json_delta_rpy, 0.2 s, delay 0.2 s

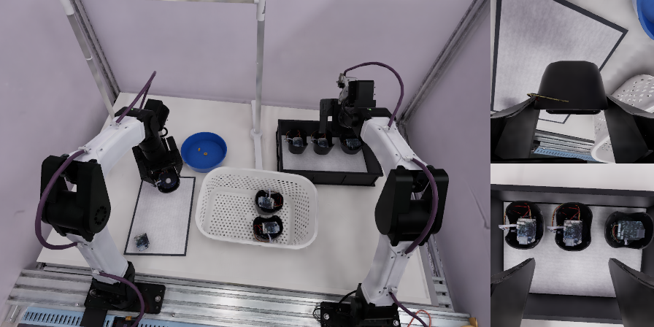R 526 -243 165, 71 9 -70, 12 -99 0, 78. L 323 261 107, 14 2 -99, 47 -88 5, 68. Camera -128 1 874, 56 3 -83, 9 -100 3

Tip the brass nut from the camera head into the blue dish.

{"right": {"grip": 0.89}, "left": {"position": {"x": -1.1, "y": 1.4, "z": -13.5}, "rotation": {"roll": -3.3, "pitch": 6.8, "yaw": 0.0}, "grip": 0.64}}
